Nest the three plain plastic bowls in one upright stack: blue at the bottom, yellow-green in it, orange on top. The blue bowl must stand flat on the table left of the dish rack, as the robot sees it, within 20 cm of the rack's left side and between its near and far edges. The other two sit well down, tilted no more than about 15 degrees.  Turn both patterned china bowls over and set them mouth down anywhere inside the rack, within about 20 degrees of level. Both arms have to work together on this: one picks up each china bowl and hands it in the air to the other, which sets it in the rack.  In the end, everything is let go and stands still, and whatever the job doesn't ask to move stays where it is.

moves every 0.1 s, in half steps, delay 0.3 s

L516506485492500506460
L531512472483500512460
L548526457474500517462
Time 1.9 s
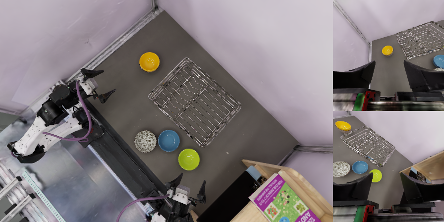C581 R527718224537528589590465474089 L439723324579519558555518419089

L548536460472492518488
L541548467471484520492
L523536484479480514500
L521532486482478511500
L526532481485480508500
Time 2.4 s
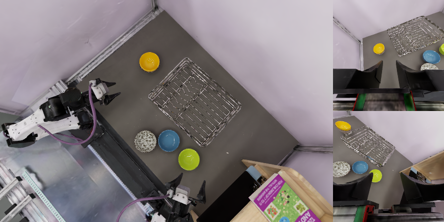C581 R527718224537528589590465474089 L449727315582532548546513412040

L538538467482486508500
L533530473485488505500
L532534478485488505500
L536532473485488505500
L544536462483490503500
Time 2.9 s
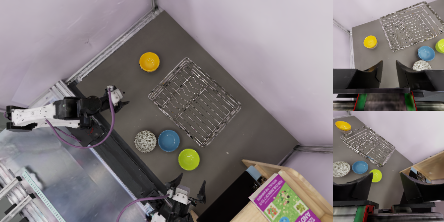C581 R527718224537528589590465474089 L457736307575547545548508413039

L537526469486492503500
L538528470486490501500
L543528469484490499500
L552530461484492499500
L547522470486494498500
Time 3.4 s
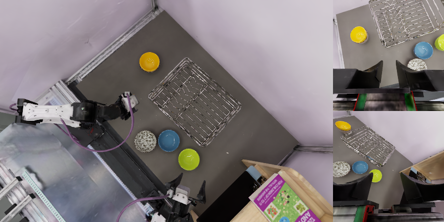C581 R527718224537528589590465474089 L464748300568560542549504413039

L550522470486494498500
L552520464484494496500
L563528452480496498500
L554526460483496498500
L552528458482496499500
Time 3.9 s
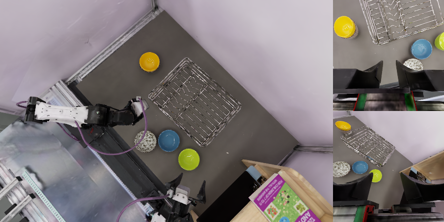C581 R527718224537528589590465474089 L471757294563568538551501414039

L555526455482496499500
L566532447479498499500
L553528454482500499500
L549530456479498502500
L548522457479498502500
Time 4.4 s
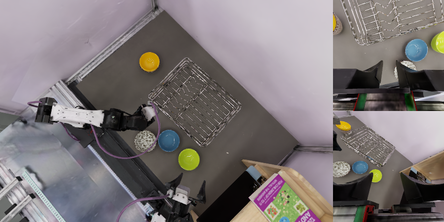C581 R527718224537528589590465474089 L479765288558574533553497415039

L553518454479498502500
L542522457480500504500
L531520463483500503500
L519508474489500500500
L519502477489500500500
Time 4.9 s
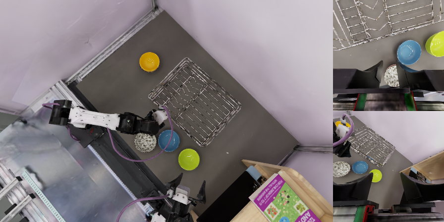C581 R527718224537528589590465474089 L489773280553581525554490416039

L518500478490500502500
L519502479490500502500
L515506481490500505500
L508510483490500507500
L508508483490500507500
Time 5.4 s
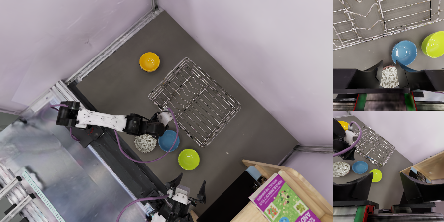C581 R527718224537528589590465474089 L493776276552583519554485417039

L506506484492500506500
L501504490495500506500
L497502494
L497498497
L496498499
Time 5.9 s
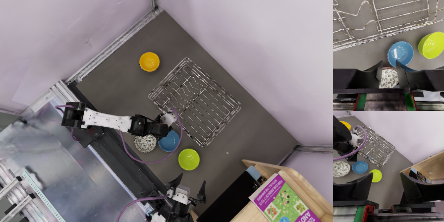C581 R527718224537528589590465474089 L496778273550585515554482418039

L496498499
L496498499
hold
hold
hold
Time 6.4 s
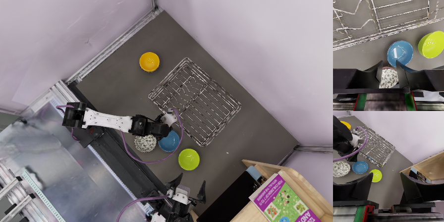C581 R527718224537528589590465474089 L496778273549586514554482418039

hold
hold
hold
hold
L503522500
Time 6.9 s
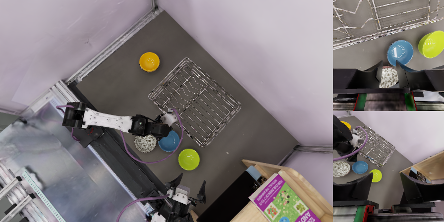C581 R527718224537528589590465474089 L496778273548587514555483418039

L504540501
L504542501
L504550501
L504544501
L507540501
L506538503
L504530504
L504526504
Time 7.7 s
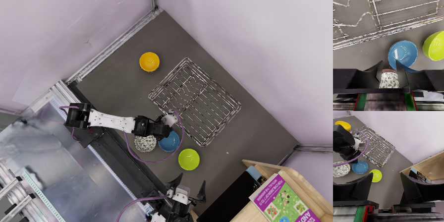C581 R527718224537528589590465474089 L496784273547587514555484418039

L503524503
L503526503
L500530503
L499528504
L497520503
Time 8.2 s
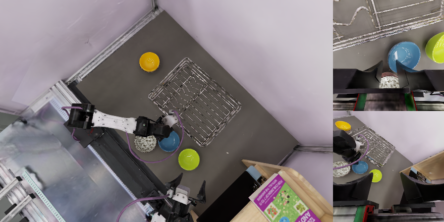C581 R527718224537528589590465474089 L497789272547587514555483418039

L500514503
L500510503
L499510504
L497510503
L496508502
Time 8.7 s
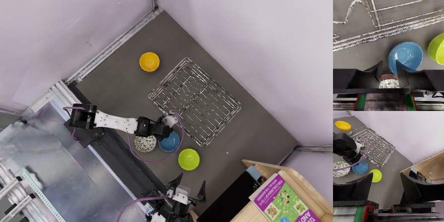C581 R527718224537528589590465474089 L497791272548587513555483418039

L499504501
hold
hold
hold
hold
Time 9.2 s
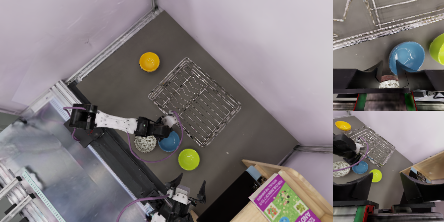C581 R527718224537528589590465474089 L497793272548587513555482418039

hold
L499500501500502500461
L499500501500502500461
L499500501500500500475
L499500501500500500495
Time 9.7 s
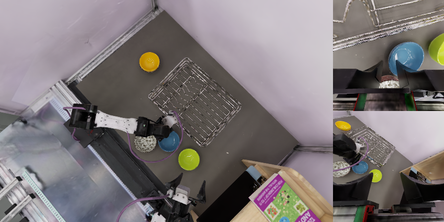C581 R527718224537528589590465474089 L497792272548587513555482418032

L499500501500500500494
L499500501500500500494
L504474498
L511448497
L500404497501498499494
L493364496501496496494
L479338505501494493494
L467320518503490491494
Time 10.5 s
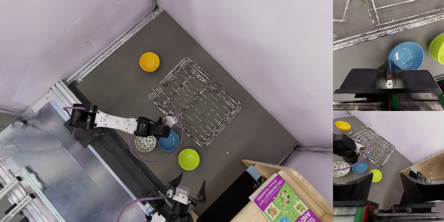C581 R527718224537528589590465474089 L497791272547587513554483418006

L459328541503488491494
L453344563504486496494
L451370591503484500494
L455386611504484501494
L462410606503490500494
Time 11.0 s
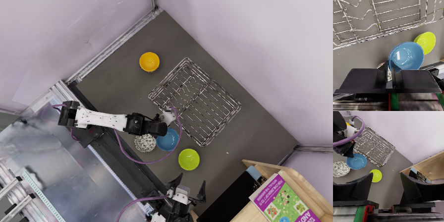C581 R527718224537528589590465474089 L494766274550585514555481419006

L467426592
L473436579501500499494
L483446547
L491450548500502494494
L494456557501502493494
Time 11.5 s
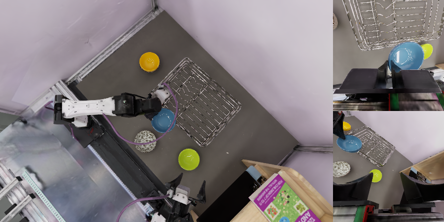C581 R527718224537528589590465474089 L488751295547586521564483425006

L494456574500502492494
L498460561501500493494
L504464558501502493494
L506474558500504494494
L507480572498504496494
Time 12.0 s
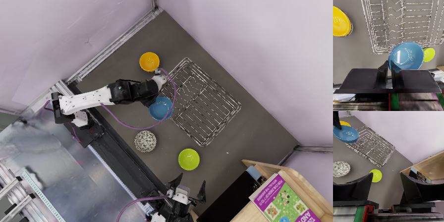C581 R527718224537528589590465474089 L485747310547585523567483427006

L505484559
L508486559501502496494
L512486558500504494494
L514484573500502494494
L512484563501500493494
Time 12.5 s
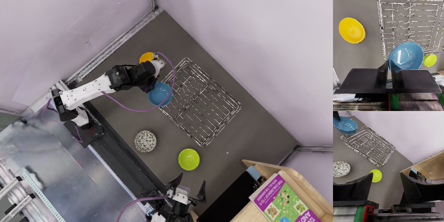C581 R527718224537528589590465474089 L484746324546585525569484429006

L512488563501500493494
L514490559501504493494
L520492576501502493494
L519490562501502493494
L517494564501500493494
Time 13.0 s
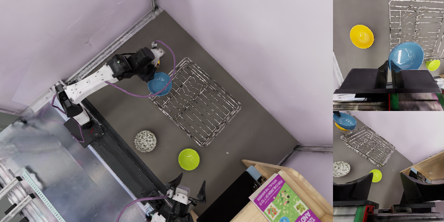C581 R527718224537528589590465474089 L484747337545585526570484431006

L519494562503502491494
L524494577502502489494
L522492561503502491494
L521498566503500491494
L524500566504502490494
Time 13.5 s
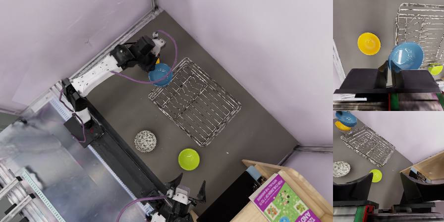C581 R527718224537528589590465474089 L485750350544586526571484432006

L527500577504500490494
L522496561504502490494
L522502567504500490494
L522506561503500491494
L528508575504500490494
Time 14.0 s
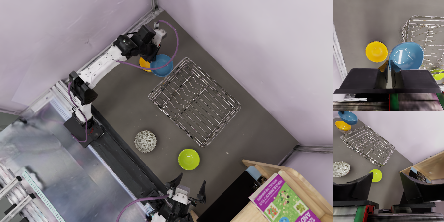C581 R527718224537528589590465474089 L486755363544586527573484434006

L523504557503500491494
L519516556501500493494
L520520554501500493494
L528524564503498491494
L520516549501498493494
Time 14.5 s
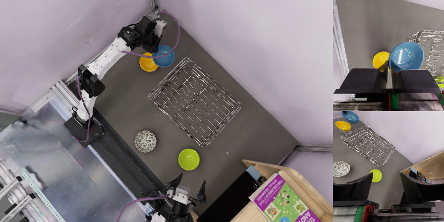C581 R527718224537528589590465474089 L487761377543585529575484436006

L519528542500498494494
L521528533500498494494
L527524533503498494494
L527524533503496494494
L521514528503496494494
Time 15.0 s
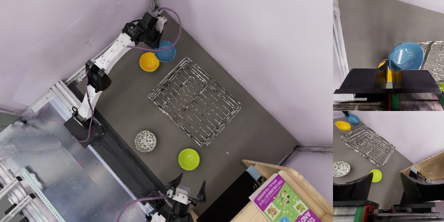C581 R527718224537528589590465474089 L489770387542586530577484438006

L519506520504496493494
L516500515504494493494
L516498512505494491494
L516502509504494493494
L514502508504494493494
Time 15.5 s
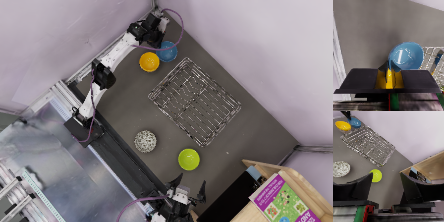C581 R527718224537528589590465474089 L492778390541586529577484438006

L516490506504494493494
L516492506505494494494
L517488505505496494494
L517486505505496494494
L514482505504496493494
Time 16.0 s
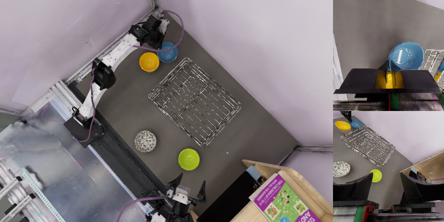C581 R527718224537528589590465474089 L492782391541586530578484440006

L514480505504496493494
L513480504504496493494
L514480502504496493494
L514480502504496493494
L513476504504498493494
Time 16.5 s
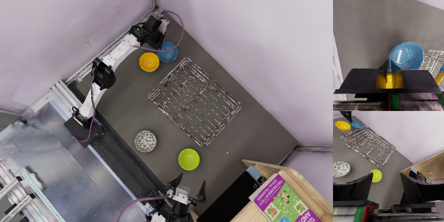C581 R527718224537528589590465474089 L492783391541586530578484440006

L511474502504498493494
L510476501
L508478500
L506480500
L504480498
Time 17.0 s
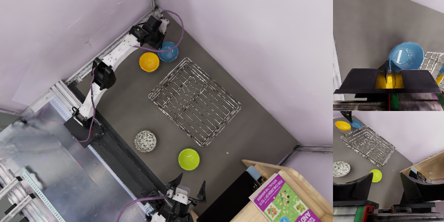C581 R527718224537528589590465474089 L493783392541586531580483442006

L503480500
L501482501
L501488501
L500494500
hold
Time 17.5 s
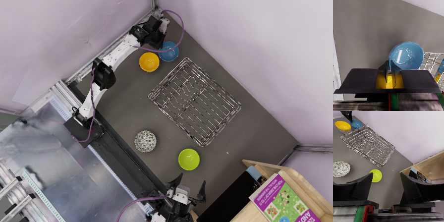C581 R527718224537528589590465474089 L494782392542585532579483442006

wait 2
L501518499499502504494
L501532499497502506494
L503534497497502506494
L501546496496500507494
L500554497495500509494
L499560499495500509494
L496566499493500510494
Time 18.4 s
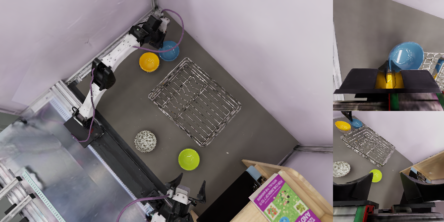C581 R527718224537528589590465474089 L494781392543584533579483441006

L496568499493500510494
L496574499493500510494
L494582497493500510494
L494588497492500512494
L491588495491500513494
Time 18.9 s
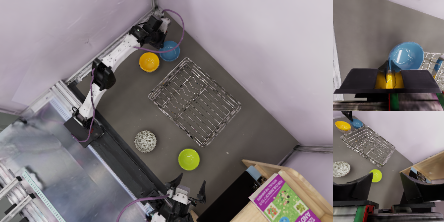C581 R527718224537528589590465474089 L495780392544584533579482441006

L493574496492500512494
L493572496492500512494
L493572496492500512494
L493572496492500512494
L493572496492500512494
L491568495492500512494
L491550495495500509494
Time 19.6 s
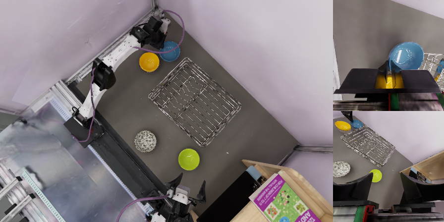C581 R527718224537528589590465474089 L495783392544584533579482441006

L494522497
hold
L499492501
L500492500
L500492500
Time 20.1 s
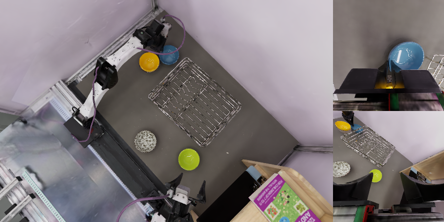C581 R527718224537528589590465474089 L494792391539587530580484442007

L499494499
L499494499
L499494499
L499492499
L497492497
L497492497
L497492497
L497492497
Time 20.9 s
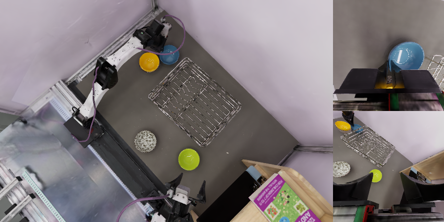C581 R527718224537528589590465474089 L495792391540587530579484441007

L499494499
L499494499
L499494499
L499494499
L499494499
L499494499
L500494500
L501494501
L501494501
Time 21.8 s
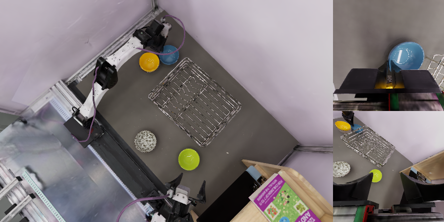C581 R527718224537528589590465474089 L494792391539587530579484441007

L503494503
R490490496507500504500 L503494503501498499533
R481480494515498511500 L503494503501498499533
R463442487525498517500 L501468501501498499529
R447406484533496523500 L503442500
R433372481538494524500 L507412469
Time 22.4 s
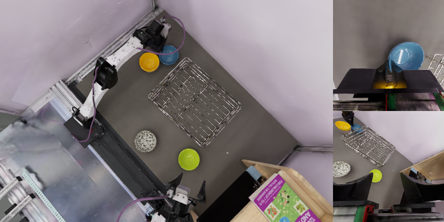C581 R527718224536528589590465474089 L494792391539587530580485441023

R426356480538492524500 L513400436
R424368482536490528500 L511416393
R436386481532494533500 L515426375493500502500
R464434486524502533500 L513450383492498503500
R487466488517510529500 L509474402492494503500
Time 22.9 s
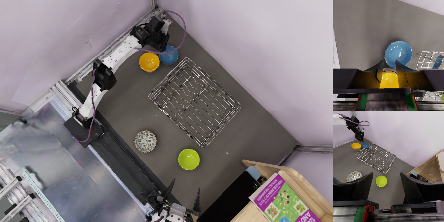C581 R517696220532511594593479471089 L495777387541585533579485441038

R507490487512518525500 L504492419492492506500
R521494486508520518500 L496516445492490509500
R522494488506518511500 L495524473493492507500
R524494489505516507500 L494528495495492506500
R517494491504512504500 L492530503495492506500
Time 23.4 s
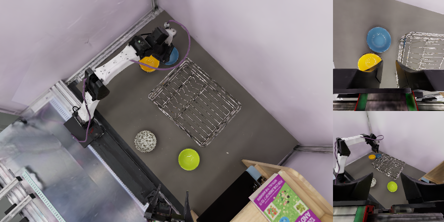C581 R507684219521502598598495480089 L500762366544585531577483438038

R510494493503508503500 L492530503496494504500
R507494493503506503500 L492530503496494504500
R505494494 L493526505496496504500
R503494494 L502510507
R498494496 L505502510
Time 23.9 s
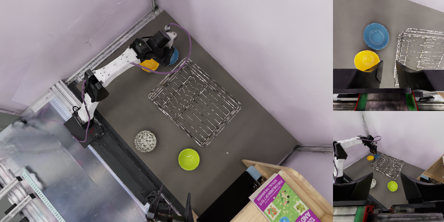C581 R509684219527501596596499473089 L499763362541586530578484440038

R497494497 L505502510
R496496499 L505502510
R497496500 L505502507
L506506505
L503510503
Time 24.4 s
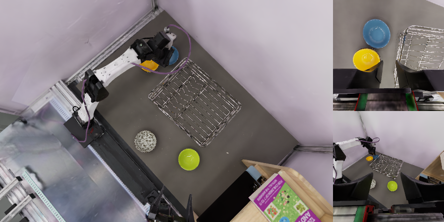C581 R510684218529501596596501471089 L499764362540587529579484441038

L504512501
L503512500
L501510501
L503506500
L501500499
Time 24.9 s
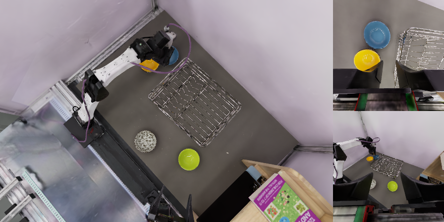C581 R509684218529501596596501471089 L499764362540587530579484441038

hold
hold
hold
hold
L505490474
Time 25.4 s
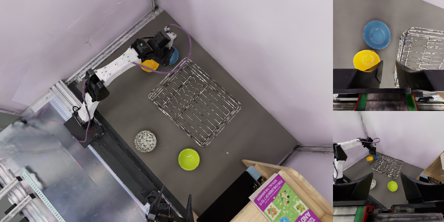C581 R509684218528501596596501472089 L499765362540587529579484441038

L509480449
L511476423
L512468399
L509456394
L508444401504498493500
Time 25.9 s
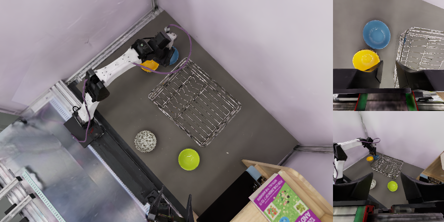C581 R509684218528501596596501472089 L499765362539587530580484442038

L505448406504496493500
L502458409503494494500
L502470407501494496500
L502476404501494496500
L501478405503494497500
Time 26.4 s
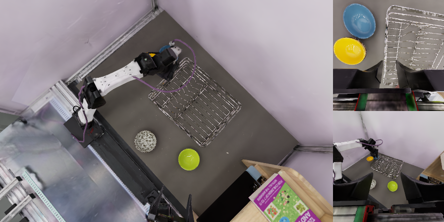C581 R509684218528501596596501472089 L503763343539588528578484440038

L502474407501494496500
L502474409501494496500
L499476409501494496500
L495482408501494499500
L492486408501494499500
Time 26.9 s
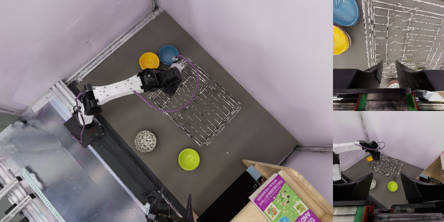C581 R509683218528500596596501472089 L507761323540587527578483439038

L491486410503492500500
L488490410501492501500
L487490411501492501500
L487492414501492501500
L488496416502492504500
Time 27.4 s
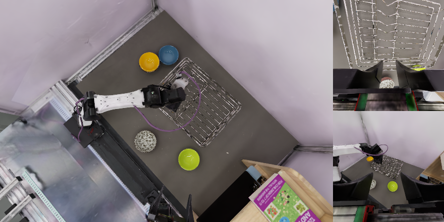C581 R509683218528500596596501472089 L511761306542587527577482439038

L491500415502492504500
L495506417502492504500
L495520417502494507500
L493532420505494510500
L493532420505494510500
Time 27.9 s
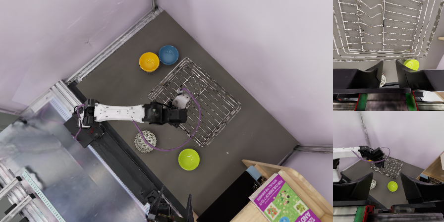C581 R509683218528500596596501472089 L513759287544586527577479439038

L494530421506492508500
L494528421505492507500
L493530425505492507500
L492536430506492508500
L489536438506494508500
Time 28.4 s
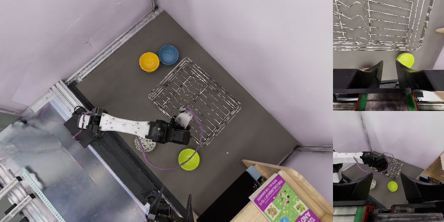C581 R509683218528500596596501472089 L517763267545586526576478439038

L488536448507494510500
L484532461507494510500
L485522478509494508500
L483520487509494508500
L481518491509496508500
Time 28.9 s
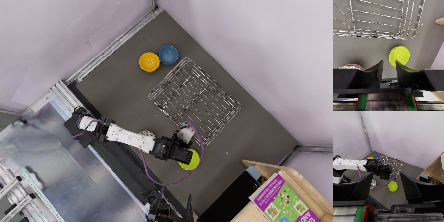C581 R509683218528500596596501472089 L519767252545586525577477440038

L483520492509496508500
L481522491509498508500
L481522491509498508500
L481520494509498508500
L483518492509498508500
